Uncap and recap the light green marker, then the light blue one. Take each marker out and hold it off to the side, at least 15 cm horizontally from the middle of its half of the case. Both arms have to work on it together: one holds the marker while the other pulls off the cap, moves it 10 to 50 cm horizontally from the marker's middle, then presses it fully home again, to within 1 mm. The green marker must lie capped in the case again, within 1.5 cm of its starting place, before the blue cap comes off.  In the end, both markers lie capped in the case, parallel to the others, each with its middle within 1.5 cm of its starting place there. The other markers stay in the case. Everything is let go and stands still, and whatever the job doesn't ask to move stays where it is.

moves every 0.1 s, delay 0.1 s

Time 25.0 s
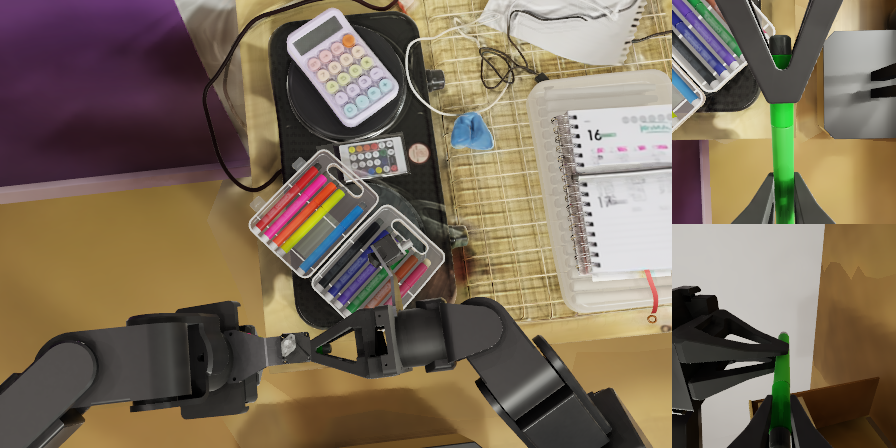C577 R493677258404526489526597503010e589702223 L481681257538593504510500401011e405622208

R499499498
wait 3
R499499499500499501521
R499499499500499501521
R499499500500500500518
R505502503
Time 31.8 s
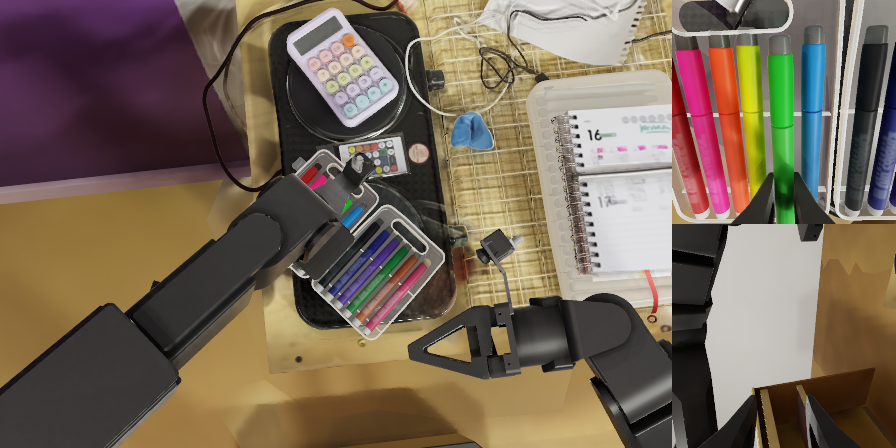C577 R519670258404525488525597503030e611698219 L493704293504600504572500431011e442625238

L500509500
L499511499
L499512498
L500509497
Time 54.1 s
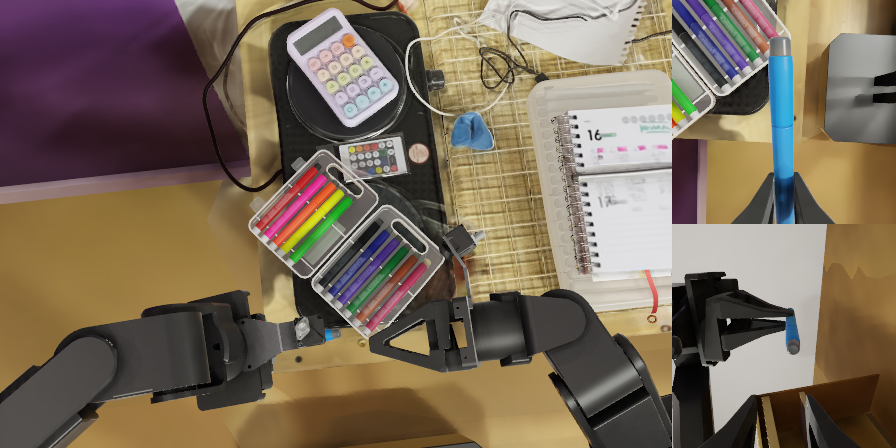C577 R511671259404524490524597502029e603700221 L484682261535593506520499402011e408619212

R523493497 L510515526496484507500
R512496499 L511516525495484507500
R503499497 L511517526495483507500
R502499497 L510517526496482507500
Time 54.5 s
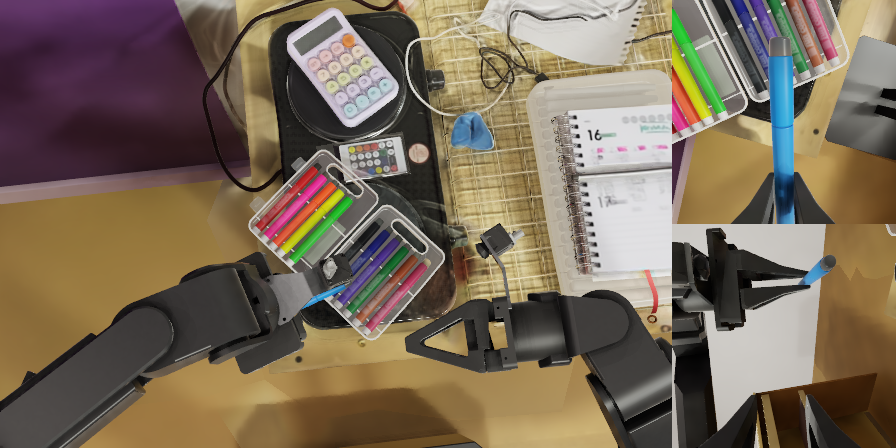C577 R519670259403525491524597503029e608699219 L488686271524597509543498410011e416619220

R502499497 L510517526496483507500
R502498497 L510517525495483507500
R502498497 L508518524496484506500
R502499499e506496501 L506517520497488505500
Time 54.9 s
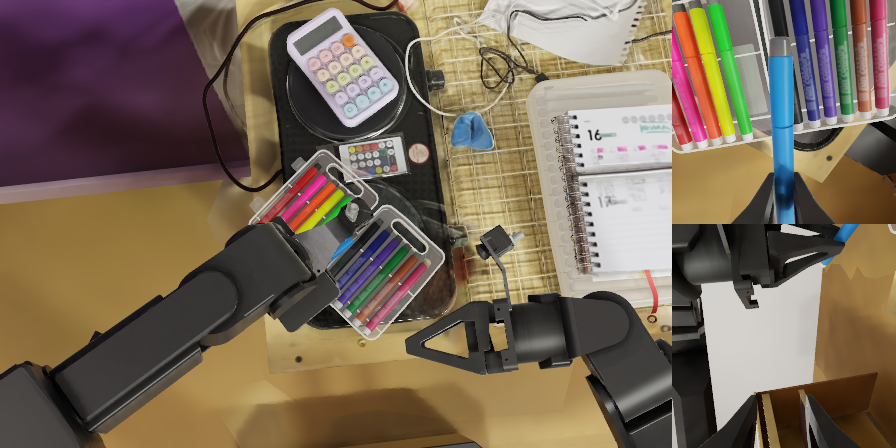C577 R519669259403524490524597503029e609699219 L493691280513599509563499422011e427621229

Re506496501 L503515515497490504500
R501502501 L501514512498494502500
R498500499 L501513508499497501500
R497499499 L499513505
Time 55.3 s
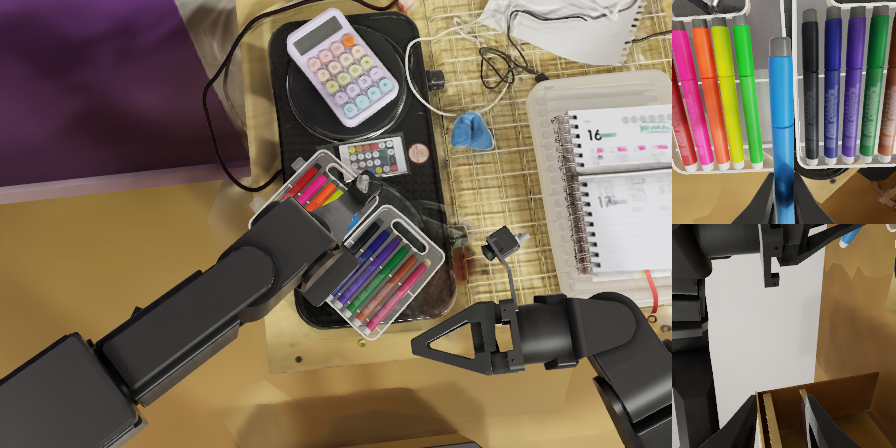C577 R520669259403524491524597502029e610699218 L495695286508599507571500429011e434623233

R498500499 L500512504
R498499499 L501510505e509499505
L500510505500498501500e509498505
L499509505
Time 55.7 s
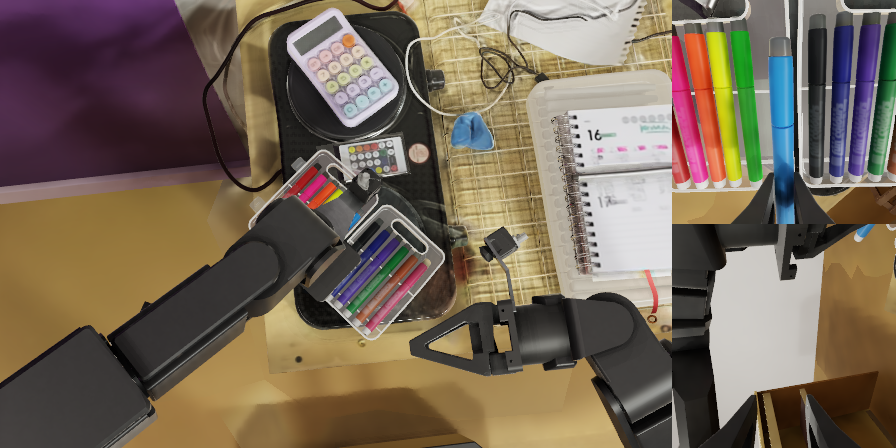C577 R520670259403524490524597502029e610699219 L496700286508600506571499430011e436624235

L500504505
L499503504
L498501503
L498501503
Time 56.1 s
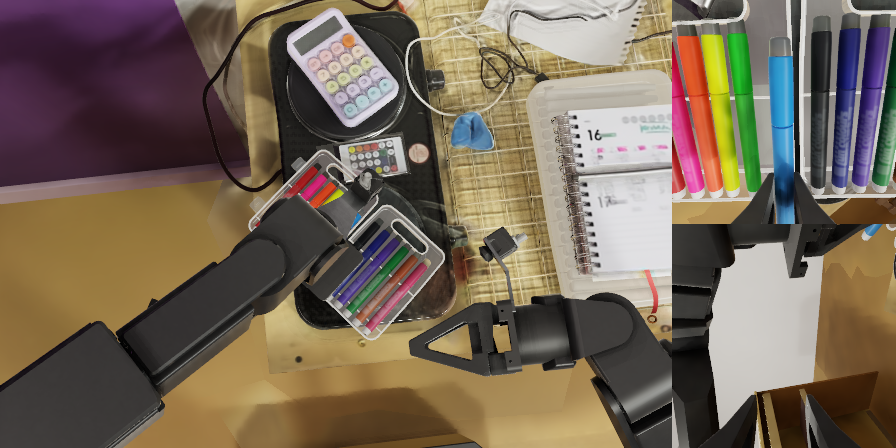C577 R520670259403524490524597502029e610699219 L496701287507600506572499431011e438624236

L498501503
L498501502
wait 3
L500502502499499501500
L501504504498499502500
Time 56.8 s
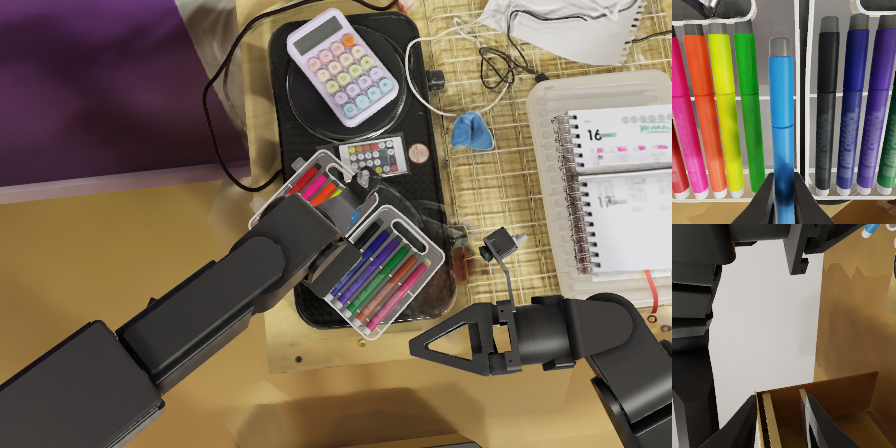C577 R519670259403524490524597502029e610699219 L495701288506600507573500431011e438624236

L502504504
L501505503
L500508501
L500508499
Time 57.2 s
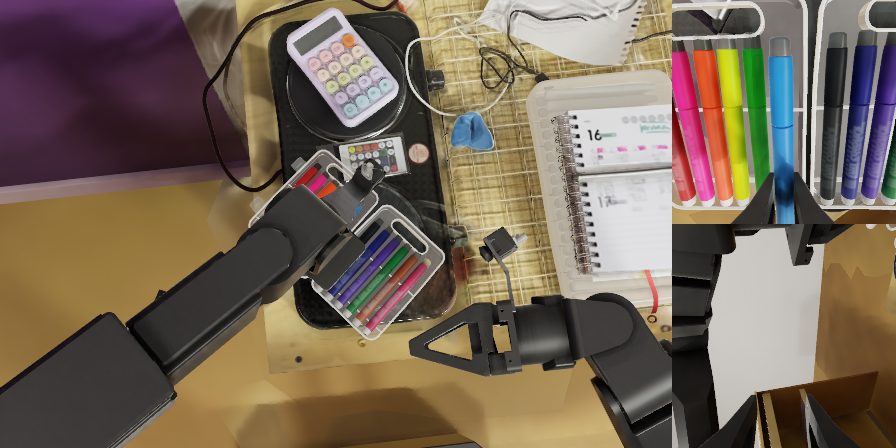C577 R519670259403524490524597502029e610699219 L496702290505600506573501432011e441624237

L501506497e504499502
L501503498e503498501
hold
L501498500
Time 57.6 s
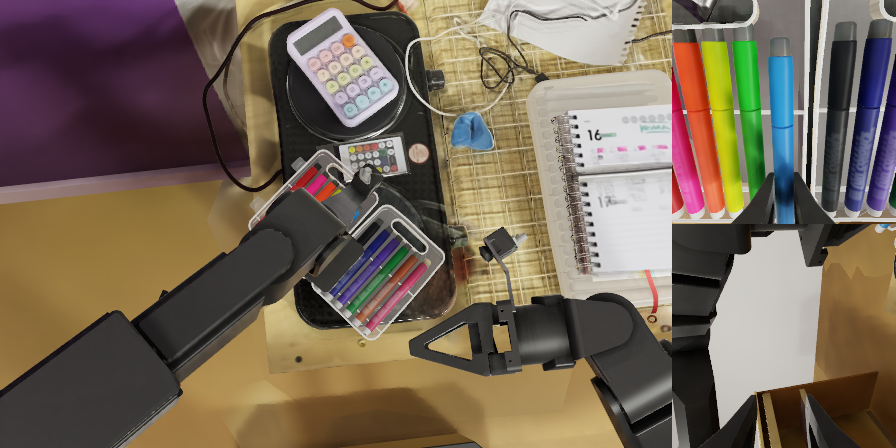C577 R519670259403524490524597502029e610699219 L496705289504600505573500432011e442625237

L501498500
hold
L501501500499501500500
L502502500
L503504502
L502506502
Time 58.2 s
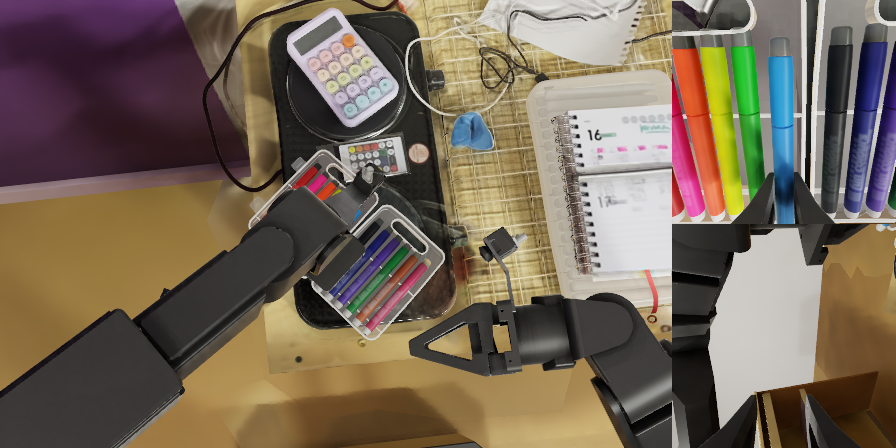C577 R519670259403524490524597502029e610699219 L497705290505600504572500431011e442625238

L501507502
L500508501
L500509500
L499508498
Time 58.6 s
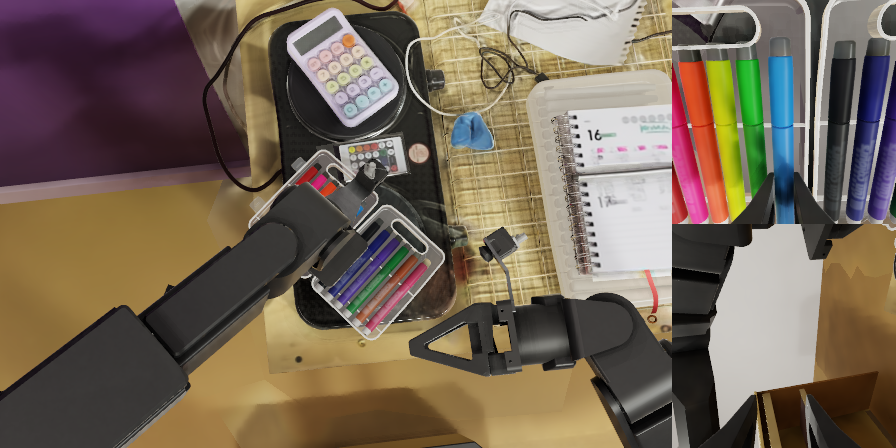C577 R519670259403524490524597502029e610699219 L497706291505600505573500431011e443625238

L499505499
L499504499
L499504499
L499504498
L499503499
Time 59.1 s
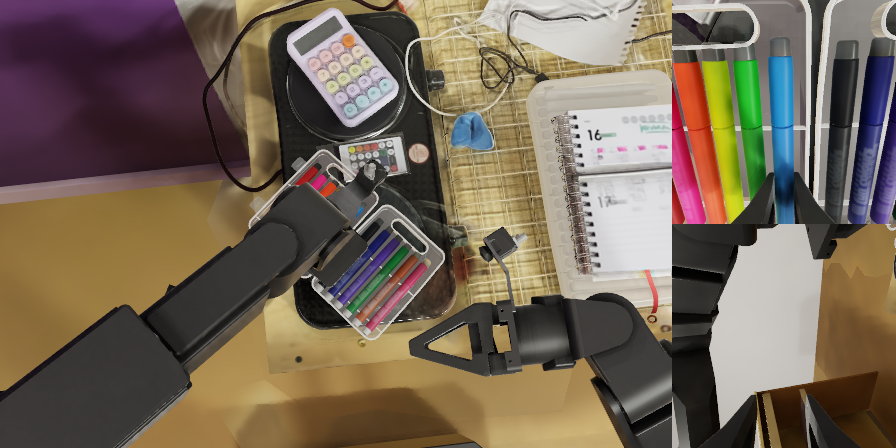C577 R519670259403524490524597502029e610699219 L497706291505600505573500431011e443626238

L500502499
L500502499
L500502499
L500502499
L500502499
L500502499
L500502499
L500502499
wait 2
L500500499500500500514
L500500500
L500497501
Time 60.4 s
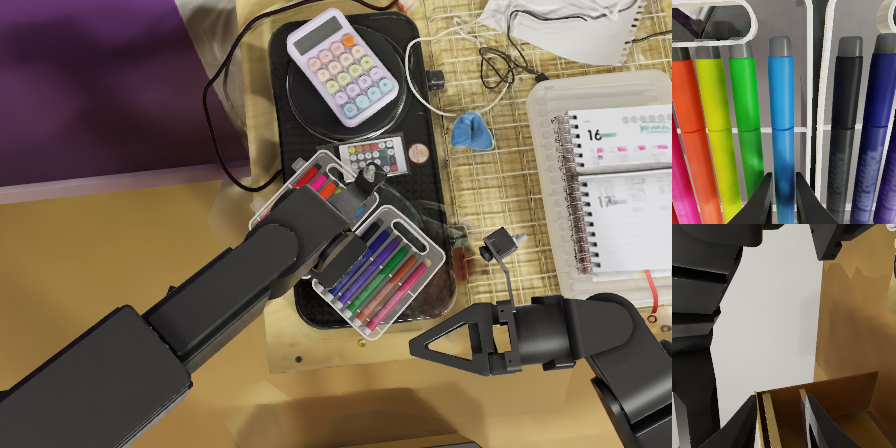C577 R519670259403524490524597502029e610699219 L497707290504600504573500431015e443627238

L500495502500500500496
L501492503
L501489504
L502481506
